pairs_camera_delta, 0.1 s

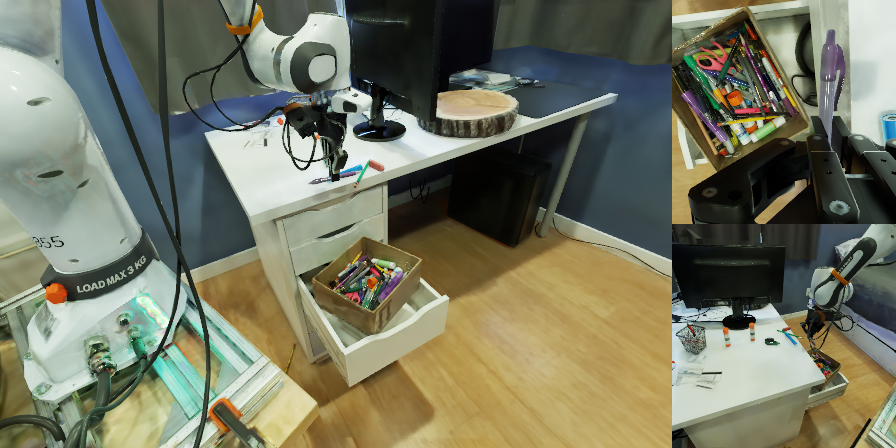R -4 -124 833, 4 80 60, -36 -55 76, 10. Camera 438, -9 -81 -58

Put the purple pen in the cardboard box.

position x=+46 y=+59 z=-15 rotation rx=+3.5 ry=-9.1 rz=-4.8 grip=-10
